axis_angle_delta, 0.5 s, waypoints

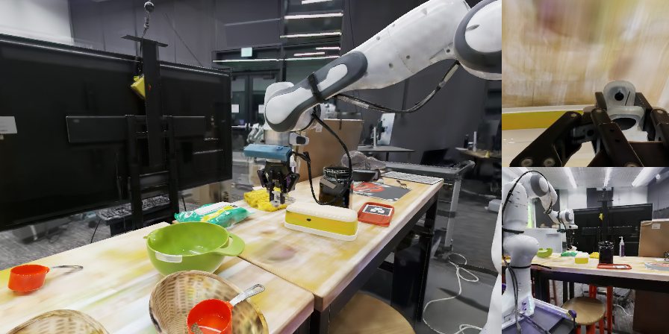R 564 55 111, 2 -2 -100, 94 35 1, 33. Camera -24 605 361, 78 -59 -18, -60 -80 1

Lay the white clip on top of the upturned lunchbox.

position: -4.5 -10.2 1.1; rotation: 0.55 0.71 0.44 2.1; gripper: 0.0
